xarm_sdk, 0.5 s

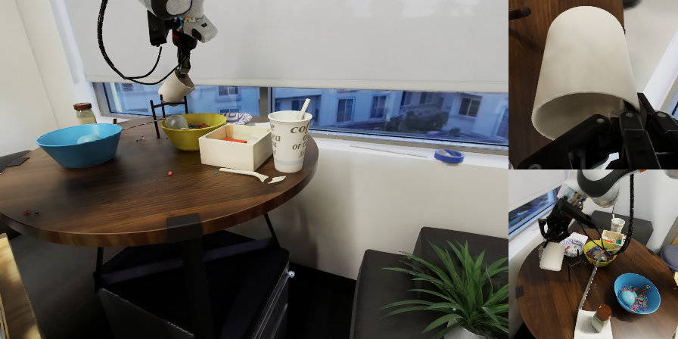R 667 352 164, 16 57 -81, 41 71 58, 7. Camera 161 -481 246, 64 64 -42, 70 -71 -2
arm.set_servo_cartesian([666.8, 351.7, 164.1, 144.6, -6.8, 155.1])
arm.set_gripper_position(63)

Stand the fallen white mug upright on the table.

arm.set_servo_cartesian([659.5, 364.7, 160.4, 159.1, 16.7, 162.6])
arm.set_gripper_position(1)
